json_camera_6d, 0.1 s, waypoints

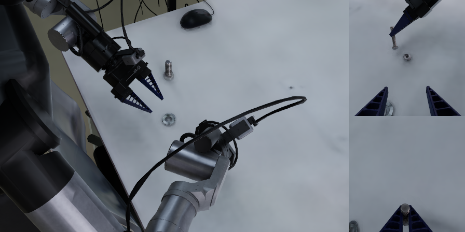R 122 59 1180, 31 -19 93, 57 82 -2, 9. L -50 -33 1175, 74 67 8, -55 66 -51, 50. Camera 1038, 0 -61 -79
{"right": {"position": [0.122, 0.059, 1.180], "rotation": [0.764, -0.537, -0.358, 0.568, 0.822, -0.021], "gripper": 0.009}, "left": {"position": [-0.050, -0.033, 1.175], "rotation": [0.388, -0.332, -0.860, -0.550, 0.665, -0.505], "gripper": 0.050}}

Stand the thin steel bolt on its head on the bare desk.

{"right": {"position": [0.127, 0.057, 1.181], "rotation": [0.708, -0.593, -0.383, 0.618, 0.783, -0.070], "gripper": 0.000}, "left": {"position": [-0.050, -0.034, 1.175], "rotation": [0.390, -0.333, -0.858, -0.551, 0.663, -0.508], "gripper": 0.050}}
